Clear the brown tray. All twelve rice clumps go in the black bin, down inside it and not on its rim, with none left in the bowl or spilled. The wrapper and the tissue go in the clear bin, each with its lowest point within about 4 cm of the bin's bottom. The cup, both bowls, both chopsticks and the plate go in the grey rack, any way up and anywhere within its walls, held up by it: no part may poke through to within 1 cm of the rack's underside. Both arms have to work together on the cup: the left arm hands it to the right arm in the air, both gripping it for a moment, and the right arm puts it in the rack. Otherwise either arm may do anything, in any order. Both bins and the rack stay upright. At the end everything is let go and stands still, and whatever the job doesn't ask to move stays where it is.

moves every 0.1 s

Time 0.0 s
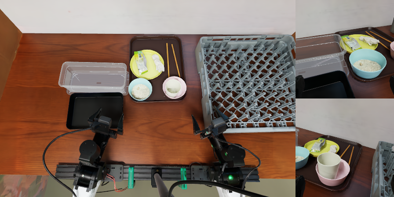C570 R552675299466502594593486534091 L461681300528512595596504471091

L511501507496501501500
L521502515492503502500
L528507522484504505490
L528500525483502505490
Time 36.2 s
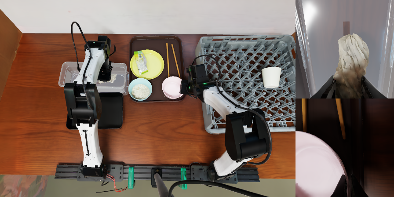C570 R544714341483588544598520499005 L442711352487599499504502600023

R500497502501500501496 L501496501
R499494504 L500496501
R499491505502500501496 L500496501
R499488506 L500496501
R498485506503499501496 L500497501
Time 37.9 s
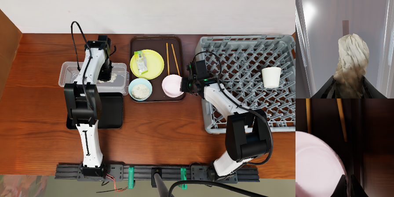C570 R544710342484589542598519498005 L443710352487599500505501600023

R499493501
R500495501
R500498501
hold
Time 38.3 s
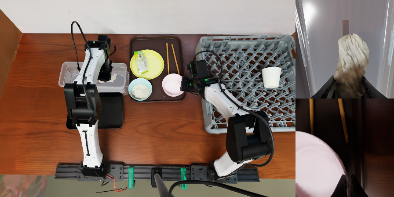C570 R544709342483589543598519498005 L443710352487599500505501600023

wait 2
L500499501500500500521
L500500501500500500521
L500500501500500500517
hold
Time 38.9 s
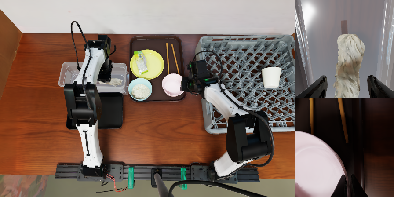C570 R544708342483589543598519498005 L443710352486599500505500600043

hold
hold
R502485499
R504470498500501500496
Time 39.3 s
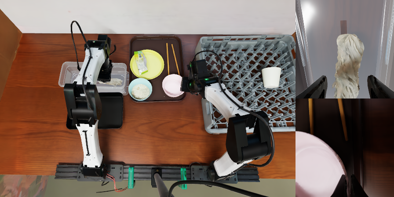C570 R544707341484590541598519498005 L443709352486599501505500600043

R503469501
R515459500504504501496 L500486499
R529456492501507500496 L500470499
R546455486501510500496 L501459503501501500500
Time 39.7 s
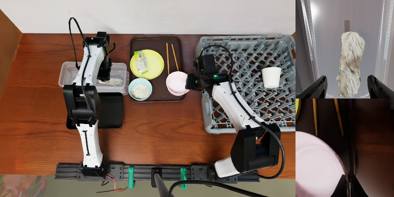C570 R549694338486590542598519493005 L443703352486599499505502600043

R554454488504511501496 L502455505
R551467487503509501496 L507468506502506500505
R543479487501506501496 L512485508502509501505
R536487487500504501496 L515499505499512502500
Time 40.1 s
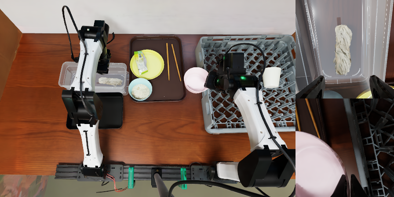C570 R567682333492589546596519480005 L445688354486599506510495599048

R525492490 L512504503498510502500
R526492491501501501496 L512505504498511503506
R530492489500502501496 L513506505498513503505
R536491487500503501496 L517505507499515504500
